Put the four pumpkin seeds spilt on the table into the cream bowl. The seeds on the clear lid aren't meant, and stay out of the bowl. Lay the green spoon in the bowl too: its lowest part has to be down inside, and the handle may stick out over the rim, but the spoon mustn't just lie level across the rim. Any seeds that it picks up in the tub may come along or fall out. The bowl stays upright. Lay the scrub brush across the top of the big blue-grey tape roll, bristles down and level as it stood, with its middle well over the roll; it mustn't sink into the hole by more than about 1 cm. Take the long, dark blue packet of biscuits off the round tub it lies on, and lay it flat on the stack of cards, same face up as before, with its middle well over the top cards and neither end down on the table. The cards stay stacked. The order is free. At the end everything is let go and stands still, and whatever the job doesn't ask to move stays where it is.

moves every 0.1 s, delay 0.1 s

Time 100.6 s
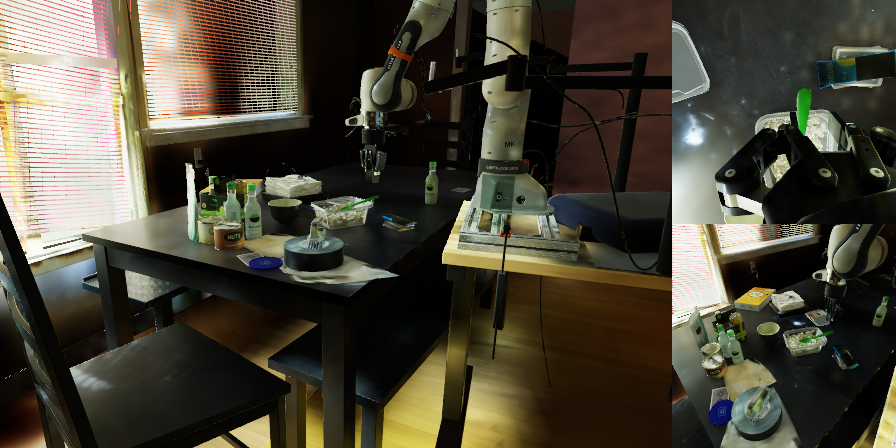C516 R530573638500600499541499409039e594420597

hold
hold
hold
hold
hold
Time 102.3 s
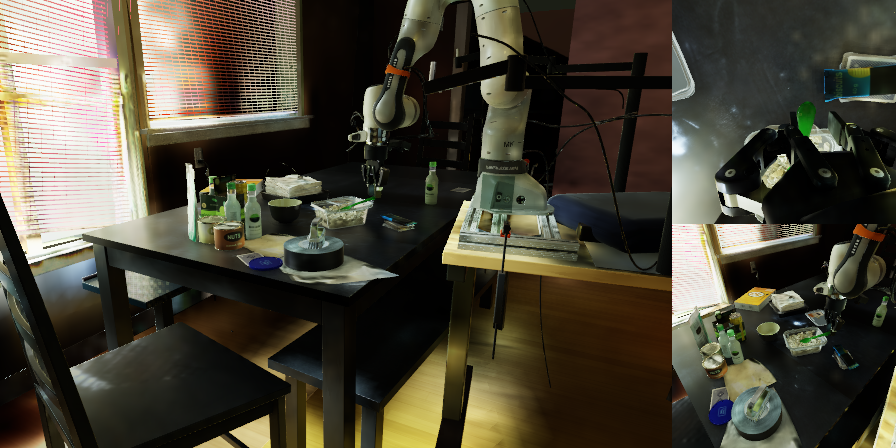C516 R532585637500600501546501411039e584425603

R493510504
R493509503
R493509503
R494509503
R495509503
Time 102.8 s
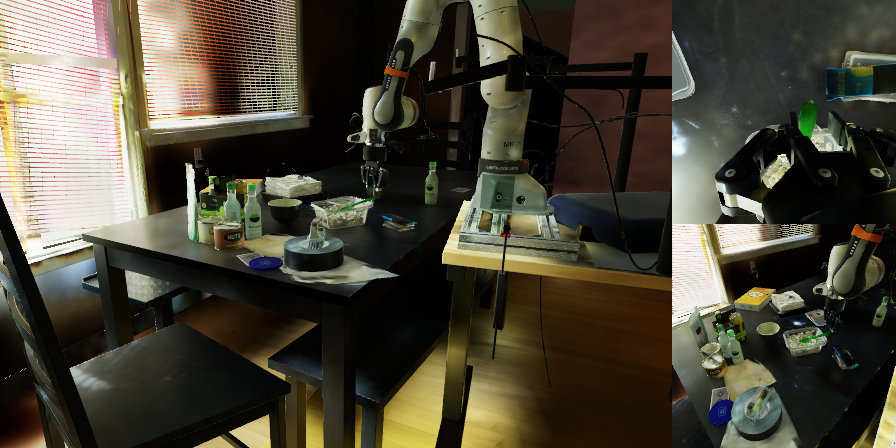C516 R531586637500600500546501411039e583426604

R496507502
R497504501
R498501500
hold
R500498499
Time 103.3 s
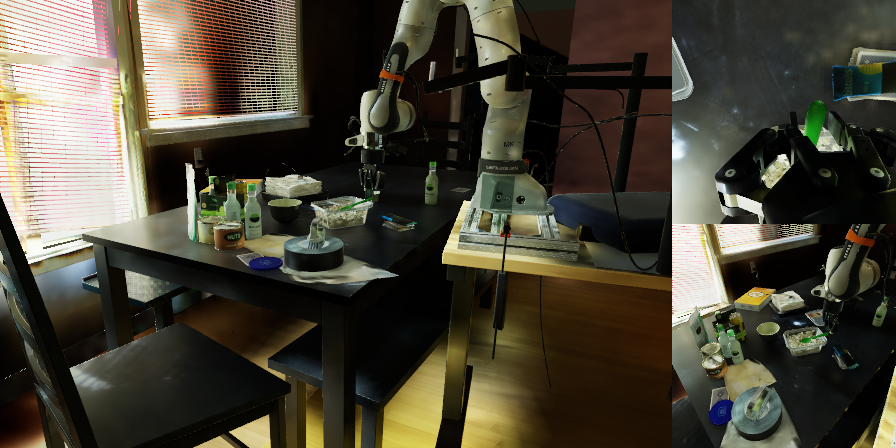C516 R530589638500600499545499411039e580428606

R501497499
R501497499
R501497499
R501497499
R501497499
R501497499
R501498499
R501498499500500500462
R502498499500500500462
R502498498500500500464
R502499498500500500474
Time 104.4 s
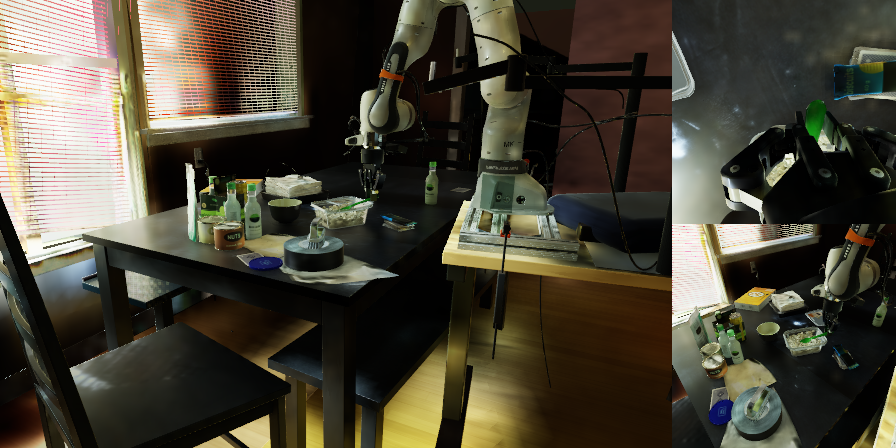C516 R530588639500600500545500411023e580428606

R502499498500500499480
R502500499500500499480
R501500500500500500480
hold
hold
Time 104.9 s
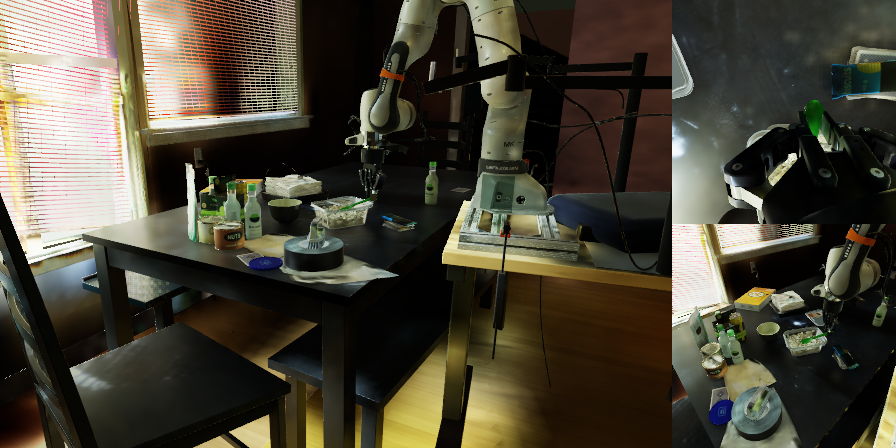C516 R530588638500600500546500411020e582427605

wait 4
R500492500
R500484500
R498462499501500498490
R497443498501500496490
R479431494503500493490
R463425491505500491490
R444435488507501489490
